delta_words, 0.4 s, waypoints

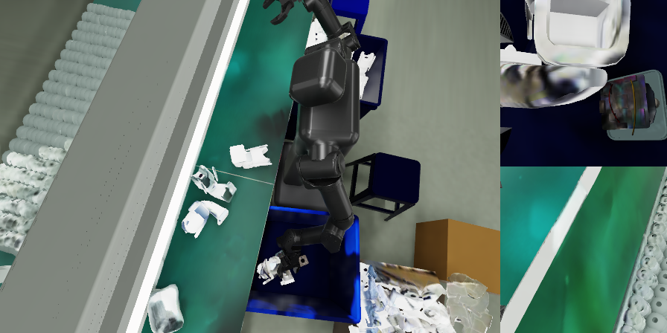R 74 988 1068, -77 58 -27, -34 -2 94, 94. L 209 1530 -148, 3 81 -58, 93 19 31, 75. Camera 1602, 0 96 30, 100 0 0

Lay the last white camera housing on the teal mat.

L right 1 down 14 near 9 tipaway 0 close 10
